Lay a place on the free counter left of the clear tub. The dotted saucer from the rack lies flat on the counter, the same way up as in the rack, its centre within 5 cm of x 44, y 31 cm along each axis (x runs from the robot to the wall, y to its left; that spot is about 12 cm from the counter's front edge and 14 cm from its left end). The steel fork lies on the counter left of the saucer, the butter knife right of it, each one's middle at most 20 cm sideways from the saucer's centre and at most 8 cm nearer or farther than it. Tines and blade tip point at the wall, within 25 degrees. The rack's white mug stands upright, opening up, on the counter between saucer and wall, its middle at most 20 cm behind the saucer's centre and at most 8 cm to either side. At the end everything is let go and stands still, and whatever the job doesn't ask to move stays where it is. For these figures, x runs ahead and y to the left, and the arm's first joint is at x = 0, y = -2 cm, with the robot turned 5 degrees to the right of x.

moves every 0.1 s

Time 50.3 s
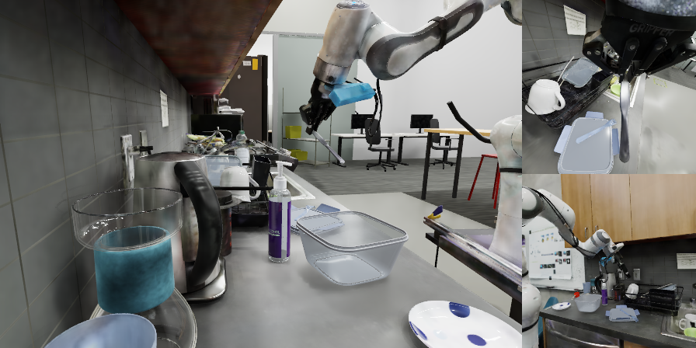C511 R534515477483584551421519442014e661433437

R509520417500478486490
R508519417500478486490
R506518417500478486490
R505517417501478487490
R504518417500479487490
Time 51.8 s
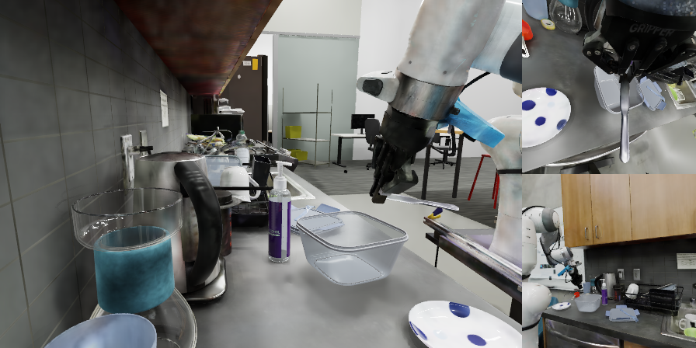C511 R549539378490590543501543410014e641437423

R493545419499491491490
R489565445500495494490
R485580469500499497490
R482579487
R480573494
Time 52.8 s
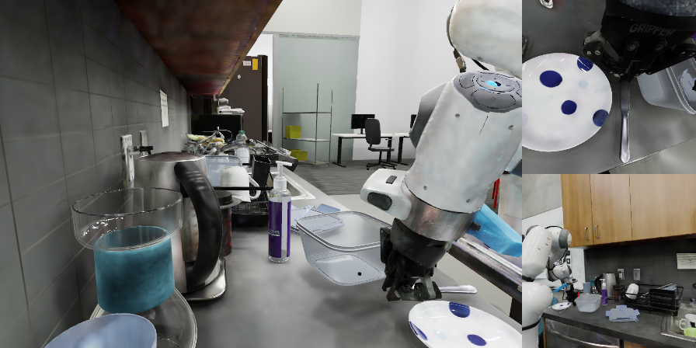C511 R550574364496590543513543411014e620451412

R485504494499502505490
R486504495499502505490
R486504495499502505490
R488504495499501504490
R492504495
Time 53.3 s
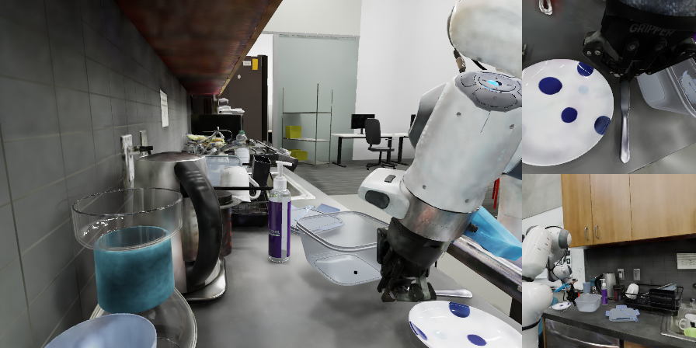C511 R548574363493590542510543410014e620451412

R495503497
R497503498
hold
hold
hold
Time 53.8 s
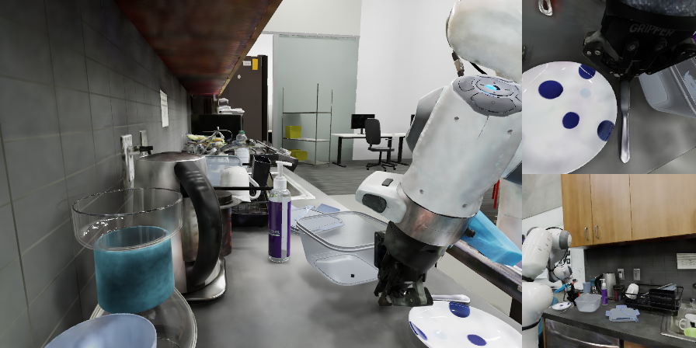C511 R546575362493590542509542410014e619452411

hold
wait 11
R501499501500500499514
R501499501500500499511
R501499501500500499511
hold
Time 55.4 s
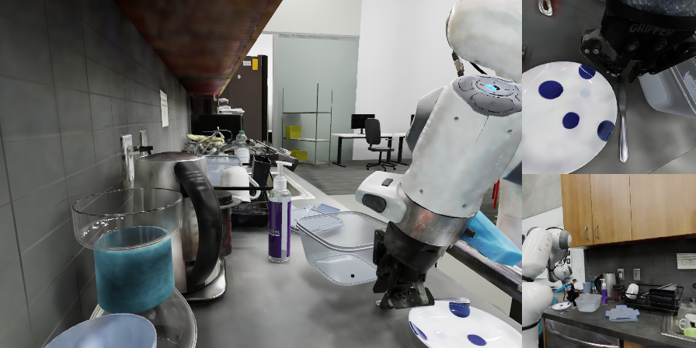C511 R546575362493590542509542410025e619452411

hold
hold
hold
hold
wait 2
R502499500
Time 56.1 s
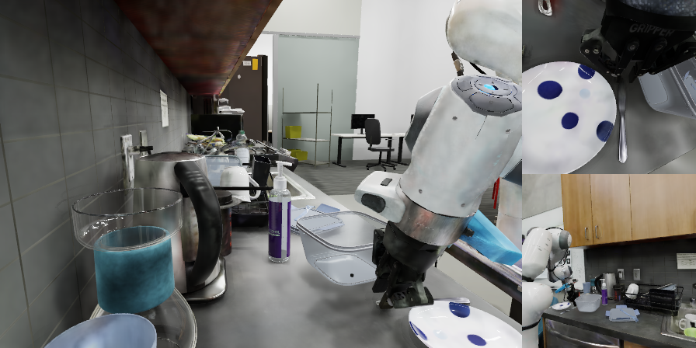C511 R546575362493591542510542410025e619452411

R502487497
R503476495
R502452494499500500500
R502434494
R501421503496499500500
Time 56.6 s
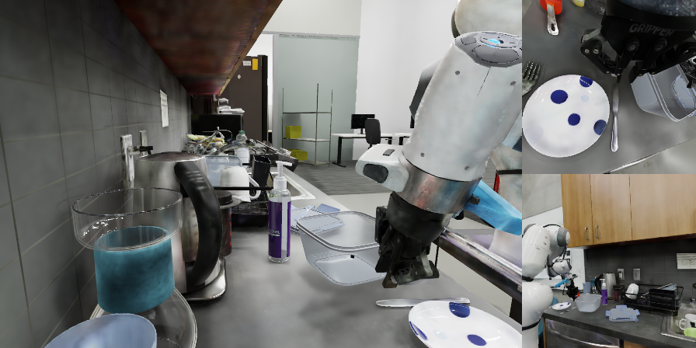C511 R546562361494591541510541409025e624448413

R500416512493499501500
R496428536489497502500
R492443557486496502500
R491464576484495503507
R489478585482494505507
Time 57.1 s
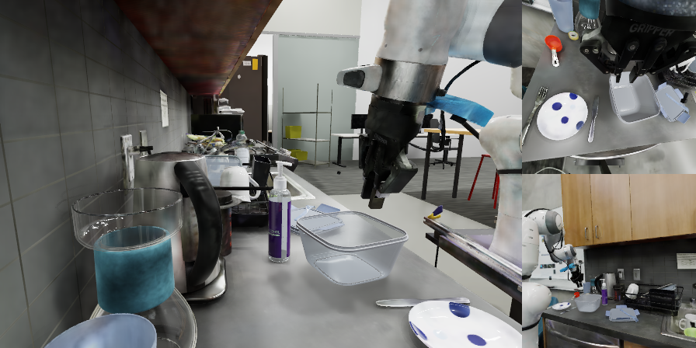C511 R543537372493596528513528405027e639438423

R490486588481493507508
R491488587480493507500
R492487584480493508506
R491486582481493508500
R487487579481493508506
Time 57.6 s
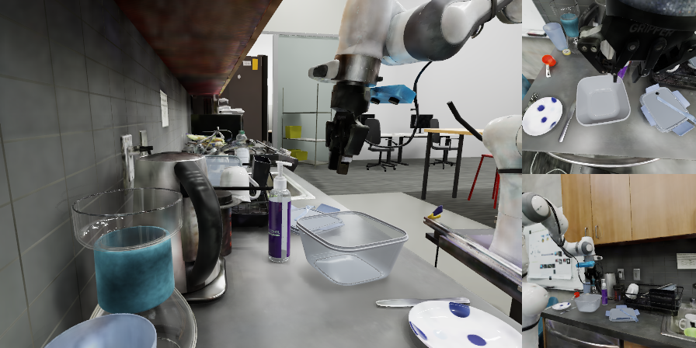C511 R536530409486599498521501402040e657433434

R482490577481493507500
R473496575482494507500
R464501574483494507500
R452508570485494506500
R441514567486495505500
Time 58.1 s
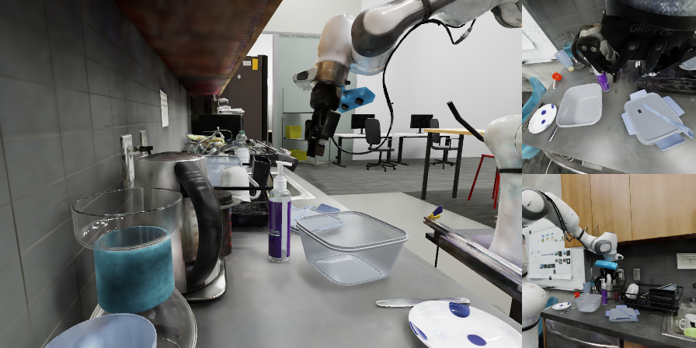C511 R528526438479594472529479407041e655434440

R433522563488495502500
R428527560489494501500
R426530558490494500500
R427530556490494500500
R438527547492495500500
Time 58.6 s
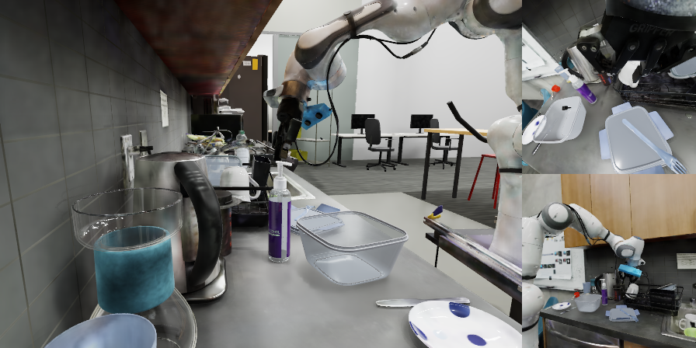C511 R507532459477587456536465413041e630441445

R448523539494496499500
R464517524497497499500
R476511512
R485507504
R491505501
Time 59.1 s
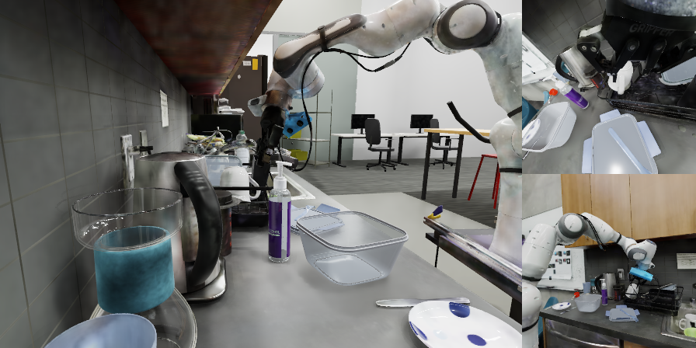C511 R498536467478584451538462416041e617449449

R494505501
R496507502
R498507502
R499505502
R501502501
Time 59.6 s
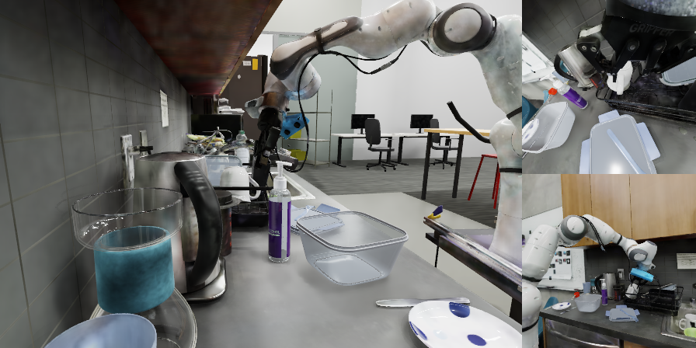C511 R496538467479585451539461416041e615451450

R501500501
R502498501
R502498501
R502499500
R502499500
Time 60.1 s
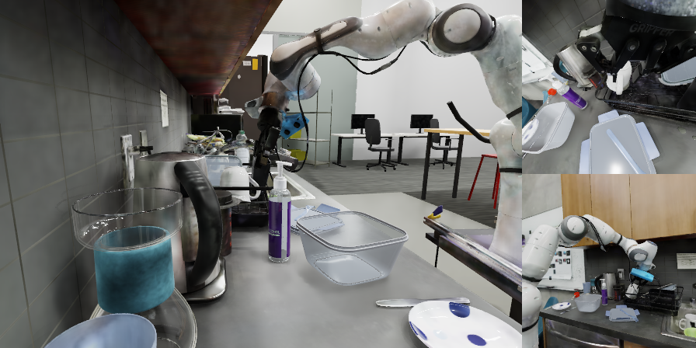C511 R496538467479585451538461416041e615451450

R502499499
R502499499
R502499499
R502499499
R502499499
R502499499
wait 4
R501501499
hold
R499511494
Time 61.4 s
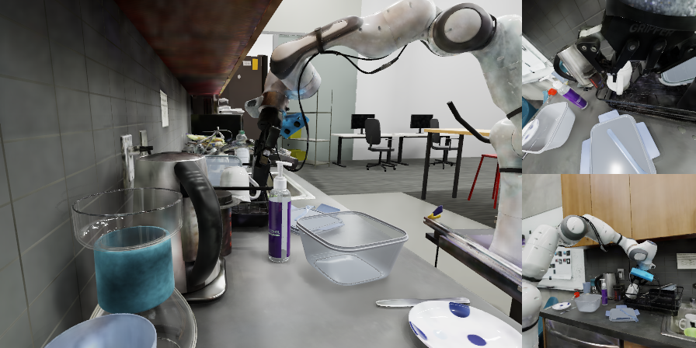C511 R496537467479585451538461416041e615451449

R496521489
R492532483
R486540480
R482543480
R481542481500502502500
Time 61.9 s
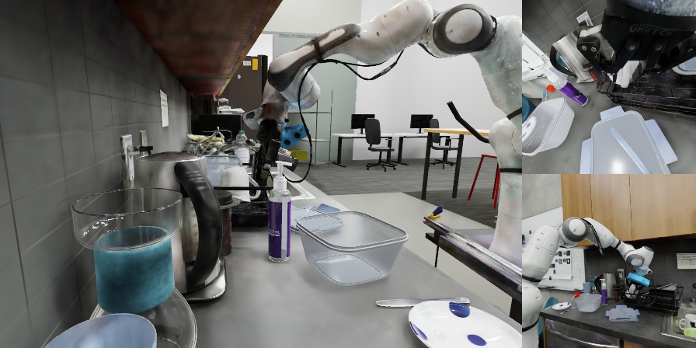C511 R496548460482586451538460416041e613452448

R481537485500502503500
R482532488500502503500
R484521494499502504500
R486513498499502504500
R488507502499501504500
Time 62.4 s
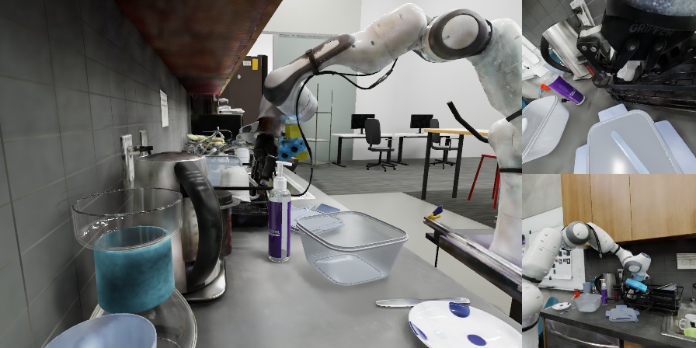C511 R494556455483586452537460416041e609455446

R488504503500501504500
R489504503500501504500
R489504503500501504500
R491504502500500504500
R493504501
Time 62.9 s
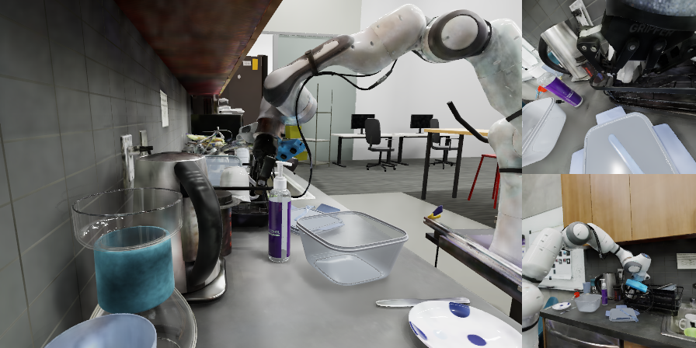C511 R492557456480585452537461416041e609455446

R496503501500500502460
R497501501500500501460
R499499501499500500462
R499498501499500500471
R499498500500500500481
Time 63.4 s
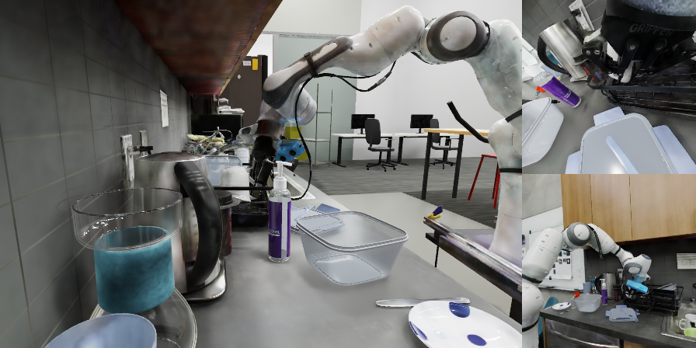C511 R492558456479585452537461416018e609456447

R499498499500499500482
R499498499500499500482
R499498499500500500482
R499498499
R499498500
R499498500
R500498500
R500498500
R500498500
R500498500
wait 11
R500490506
R499481513
R503464518
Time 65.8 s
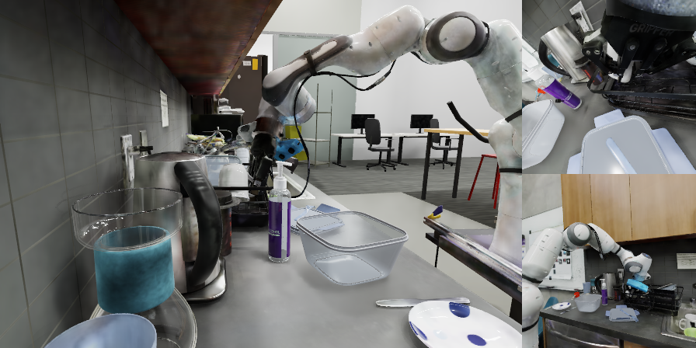C511 R491555457479585451537461416018e609456447

R507451521
R516436517
R522426511
R523433505
R522443502
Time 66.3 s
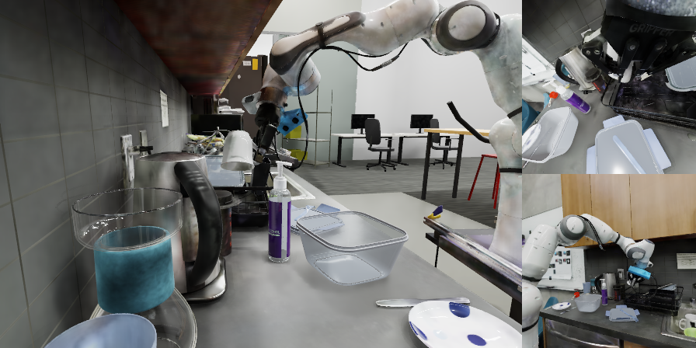C511 R495532462478584451537461416018e616450448

R516467500
R511488500
R508502501
R506507501
R506507501
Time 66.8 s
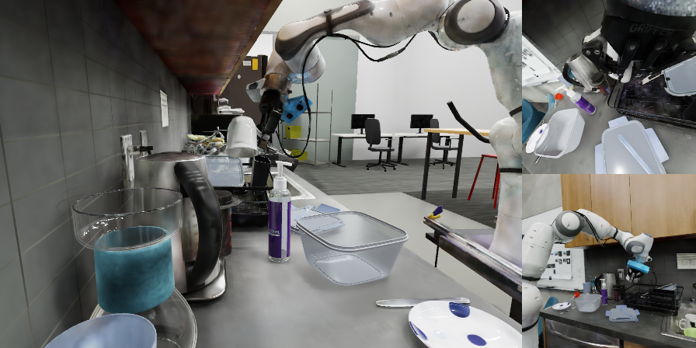C511 R497525462478584451537461416018e620447448

R505505501
R503504501
R502501501
hold
hold
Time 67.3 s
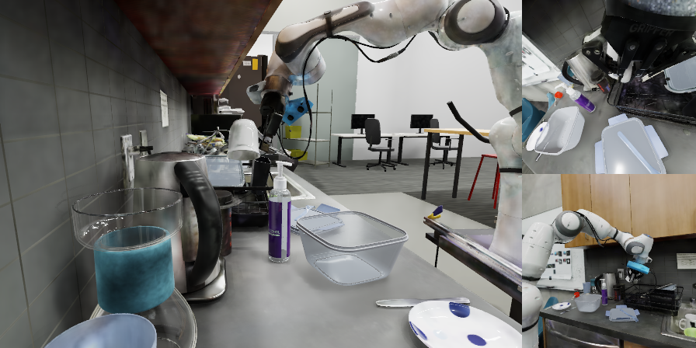C511 R498526462480585451537461416018e621447448

hold
R510496492506495501490
R519494484512491501490
R533490469521484501490
R544485458526479501490
R552482451529476501490
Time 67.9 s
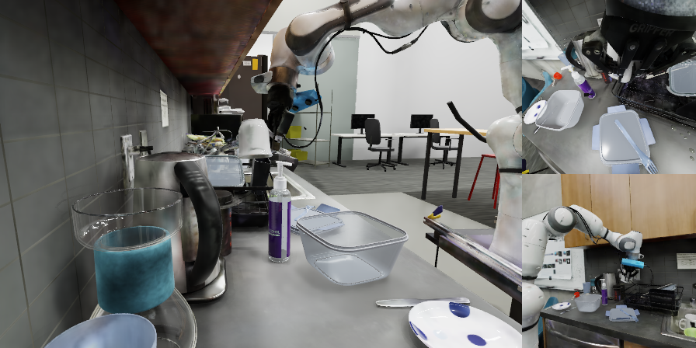C511 R505525458486593466548476416018e627442444

R556481449530475502490
R558482451531476502490
R558484453531476502490
R554486454531476502490
R549488454530476503490
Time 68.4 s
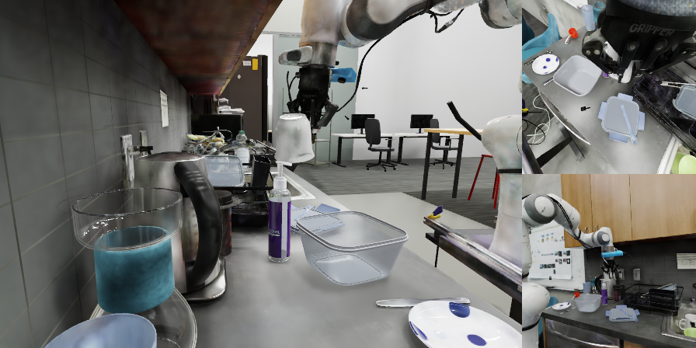C511 R528517437492599508577511437018e651434438

R541491453530476503490
R535492452531476502490
R527495450532477501490
R520496448532477500490
R510498445532477500490
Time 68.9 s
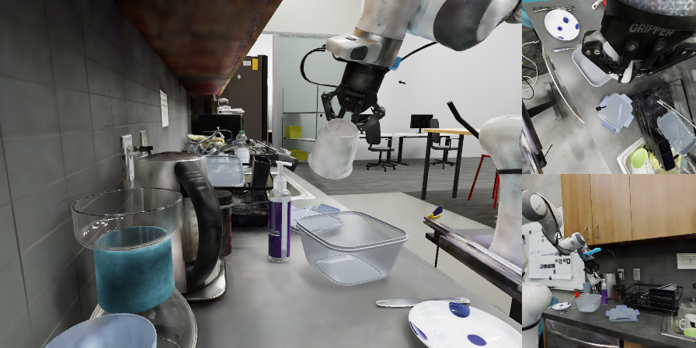C511 R540515415481588543592532477018e660433434

R502500442532478500490
R492504438533478500490
R484507434533479500490
R478508430533479499490
R474509427533479499490
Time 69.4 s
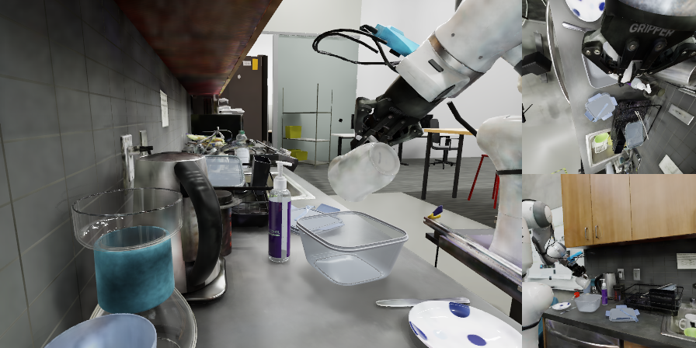C511 R542517392460563566591533524018e652435424

R473509425532480499490
R474509424533480499490
R475512423533480499490
R475514422534480498490
R475528423532482498490
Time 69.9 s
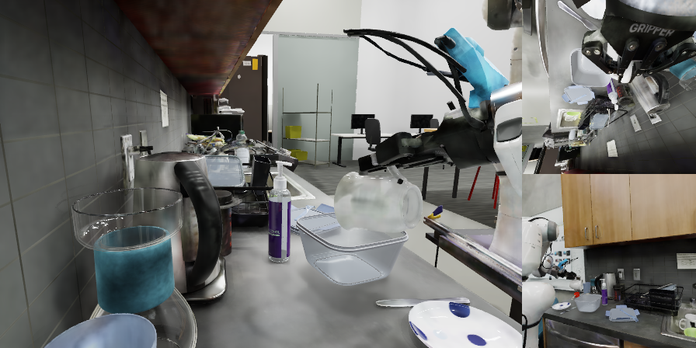C511 R536521364436533569576517563018e635444407

R474539425529484498490
R473558438521491499490
R473571451514497499490
R474569467509502499490
R476562478506504500490
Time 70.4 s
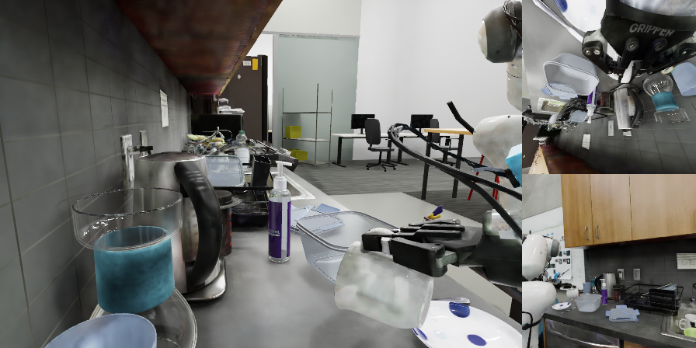C511 R530543342425521563565501576018e623461390

R482545488504505501490
R487531494503505502490
R492515498502505503490
R494506500501505503490
R496506501501504502490
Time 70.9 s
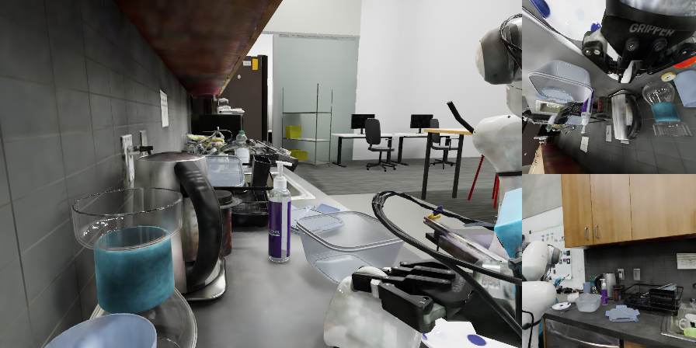C511 R528552339426519564565500576018e620470384

R496506503501504501490
R497506503501504501490
R497506504501504501490
R497506503501504501490
R499505503501503501490
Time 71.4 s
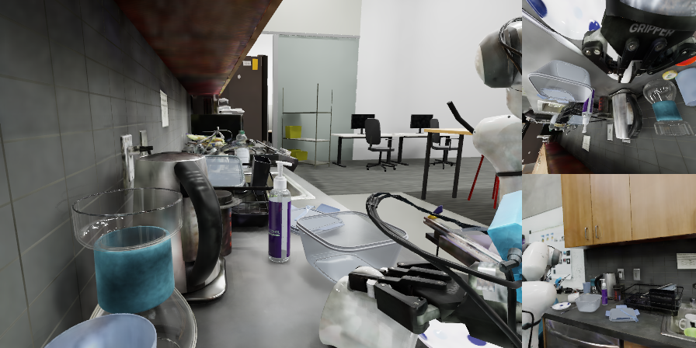C511 R527552340427517566567500574018e619472383

R500505501
R501505501
R501505501
R501505501
R501505501
R501503500
R501501499
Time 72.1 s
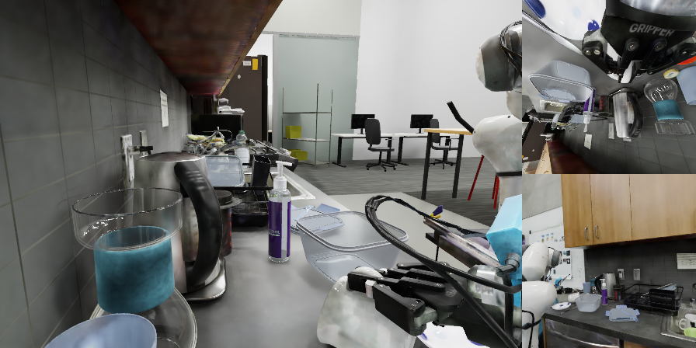C511 R526552340428516567568501573018e619474383

R501501499499500498518
R501501499499500499518
R501501499499500499518
R500500498499499499510
R500498498
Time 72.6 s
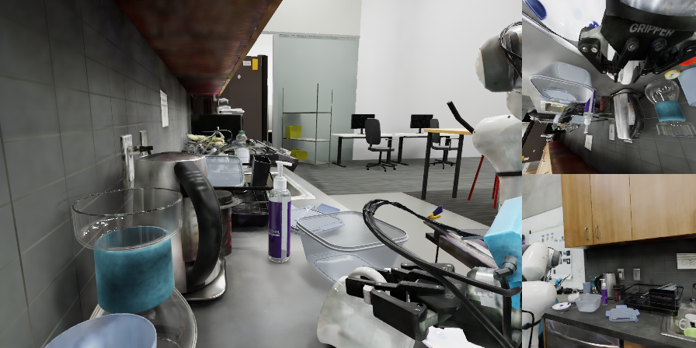C511 R527553340428517568568500573036e619474382

R500497498
R500497498
R500498498
R500498499
R501498500
R501497501
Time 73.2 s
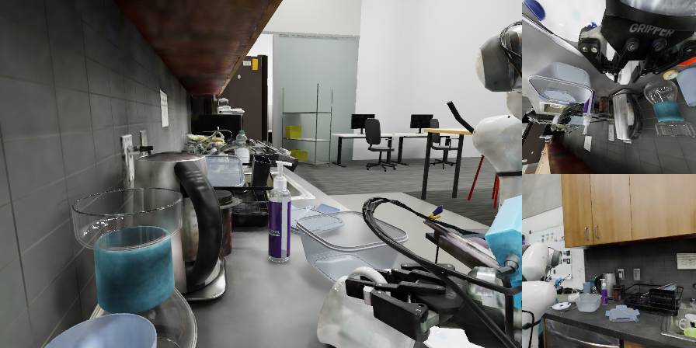C511 R526553339428518567568501573036e619473383

R501498501
R501499501496500494500
R502500501491500489500
R501499502482499478500
R501497503474499470500
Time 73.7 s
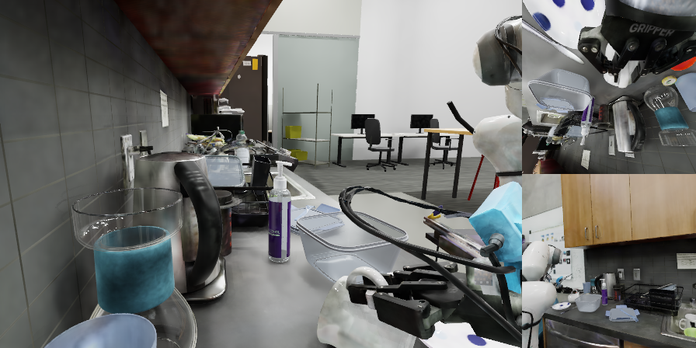C511 R527555338432536564569501573036e618469387

R501494505468499464500
R502492506465498462500
R504494506465498461500
R506498506465497461500
R506502504465497461500
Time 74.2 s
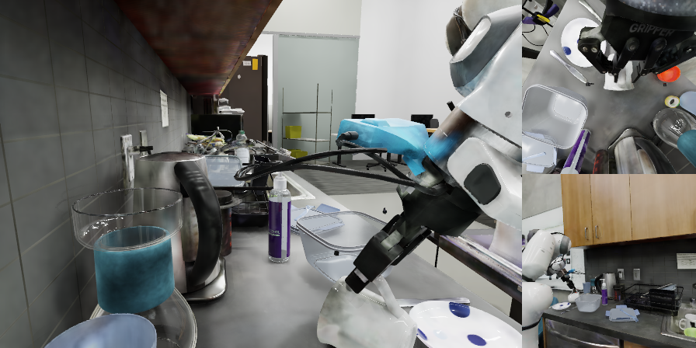C511 R528552337466588533570500571036e616456408

R506505502464497461500
R506506500464497462500
R505506498463497462500
R503506495466497465500
R500506491468497468500
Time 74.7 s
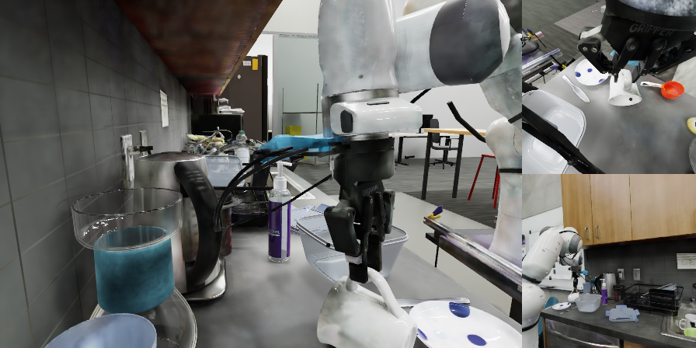C511 R530552339512599489570500571036e609456424

R499506490474497474500
R500505490479496478500
R501503491487496485500
R501501493492496491500
R501499495496496495500
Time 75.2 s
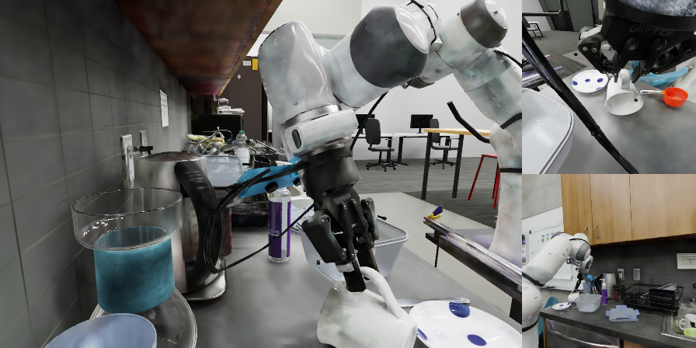C511 R530554336530590469571500571036e601464430

R502497498498496496500
R502497500498496497500
R501499502499497497500
R500501502499497497500
R499502501499498498500
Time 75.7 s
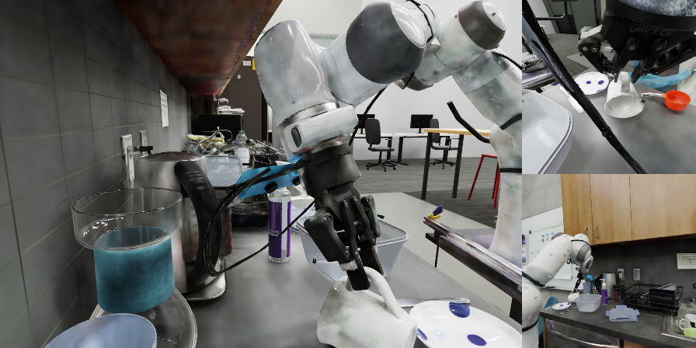C511 R531553336533589469568499573036e600465430

R499502500499499499464
R499501500499500500464
R500500500500500500467
R501499501500500500477
R501499501501500500482
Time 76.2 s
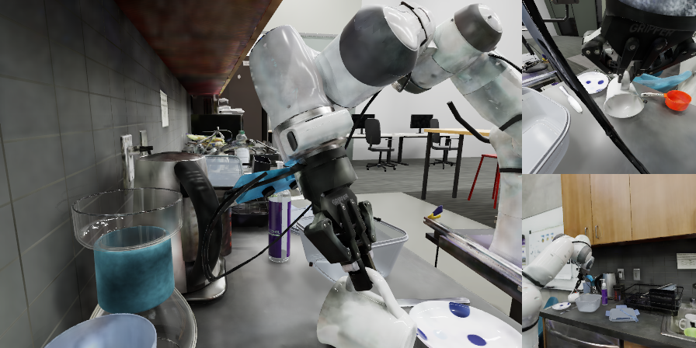C511 R530553336535588469568499573019e599466430

R501499501501500500481
R500499501501500500481
hold
hold
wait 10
R502498499504501505490
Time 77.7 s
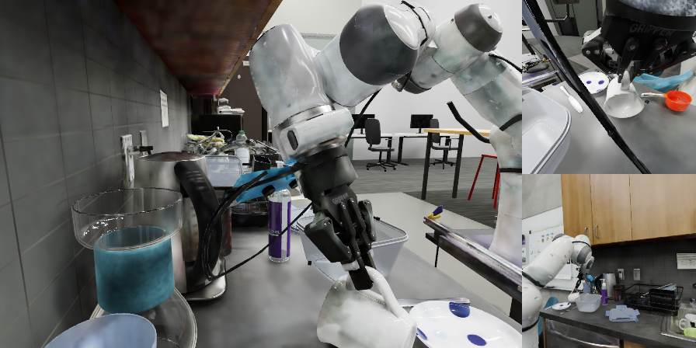C511 R530553336535589469568499574019e599466429

R504495498509501510490
R508492494517501519490
R511489491524501528490
R516490491529501534490
R519490492532500537490
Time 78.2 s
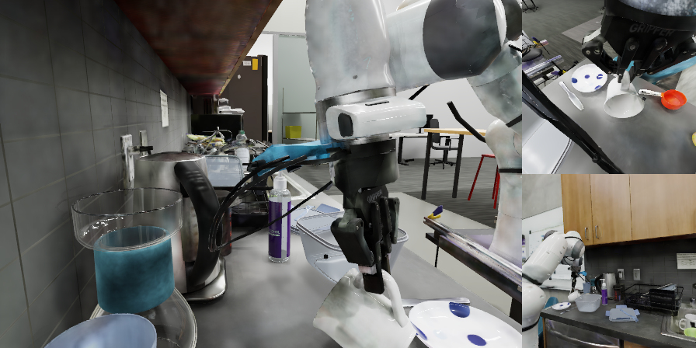C511 R532552332516598489568497574019e605461422

R519496495532500538490
R517502497531500538490
R516509498530500537490
R515513500530500536490
R514518500530500535490
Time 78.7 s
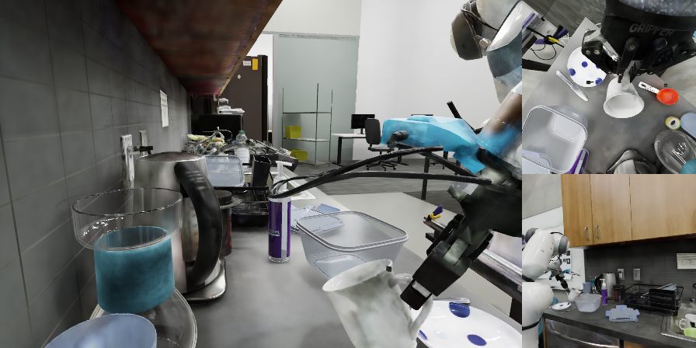C511 R539551327469590531568499573019e618455405

R512523498530500534490
R509526496526500530490
R506527494523500526490
R500525495516500517490
R496523497510500511490
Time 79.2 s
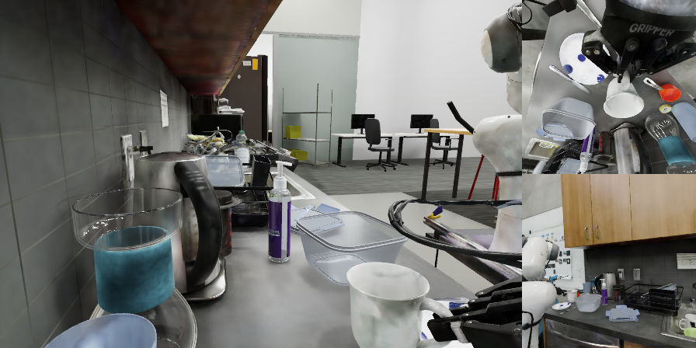C511 R545560325439556556568500573019e623465387

R493515500505500505490
R492508503503500503490
R494503503
R497501503
R500503502
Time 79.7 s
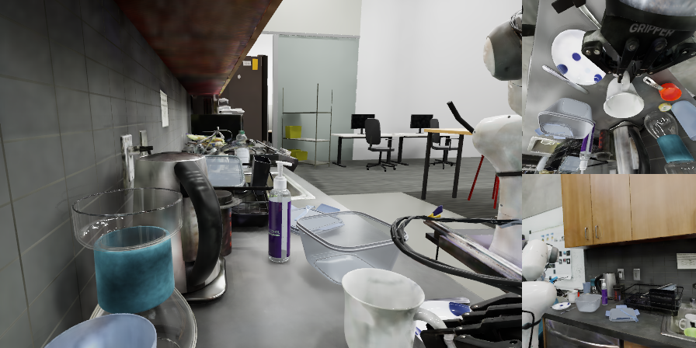C511 R543561325438553558569502573019e622468384

R501504502
R501504502
R501504502
R501502502
hold
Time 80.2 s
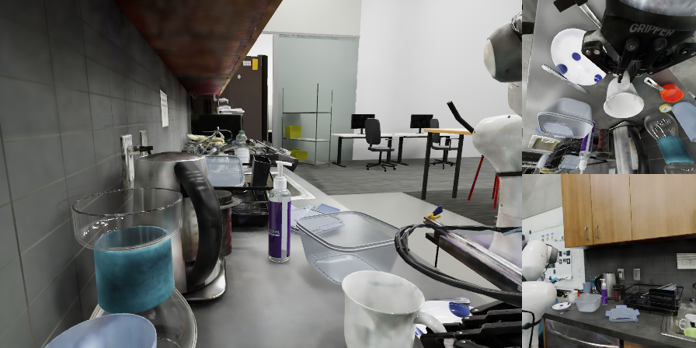C511 R543563325437552558568501573019e622469383

hold
hold
hold
R501499501500500500523
R501499501500500500523
R501499501500500500523
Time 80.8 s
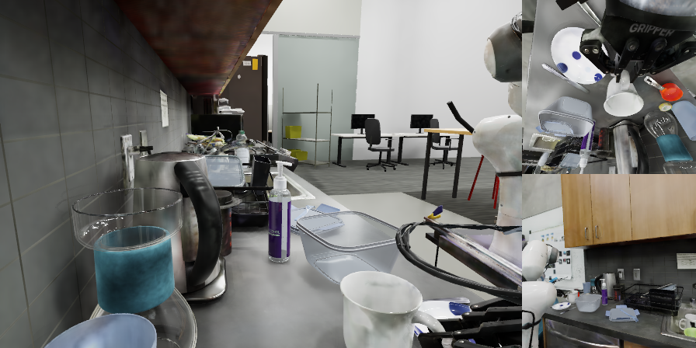C511 R543562325437551559568501573028e622469383

R501501500500500499515
R501503500499500499506
R501504501
R501504501
R502504500
R501503500
R501503499
R501503499
R501502499
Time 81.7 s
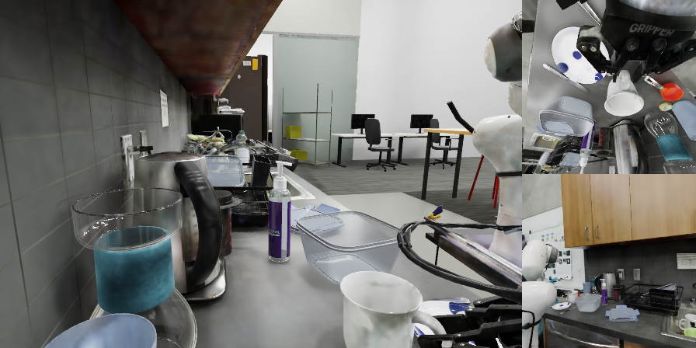C511 R543562325437551559568500573042e623469383

R508496492
R515489486
R524477477495502496500
R531466470491504492500
R530457471484508486500
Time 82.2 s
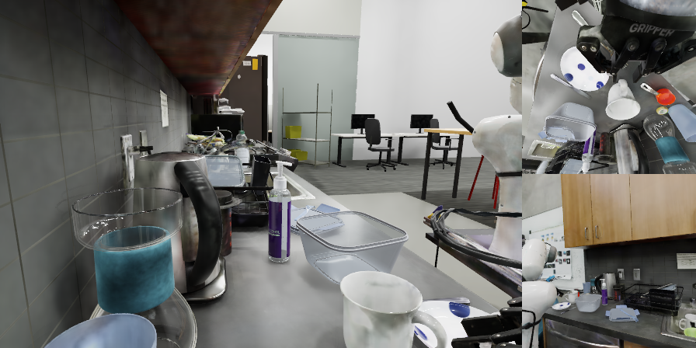C511 R551558319441558556570503572042e625466384

R526452474479510481500
R521452479476512477500
R517454480474511476500
R514459480474510476500
R514463479475510477500
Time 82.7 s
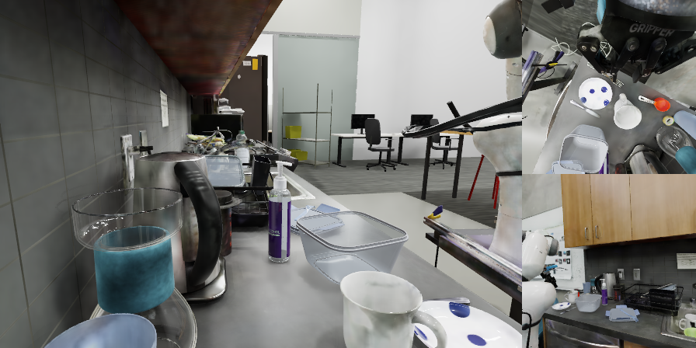C511 R560540311468586540582504558042e626457392

R512472482480507481500
R509479484484505485500
R505489488490502490500
R502496491495500494500
R500500494498498496500
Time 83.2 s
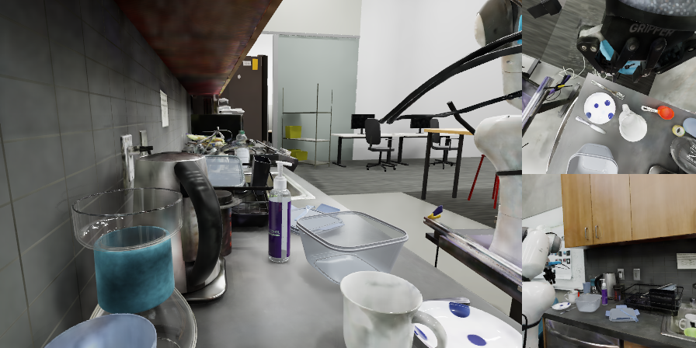C511 R564533308483595527586501551042e626454398

R500501495499498497500
R499501495499498497500
R498502496499498497500
R497502496499498498500
R497502496
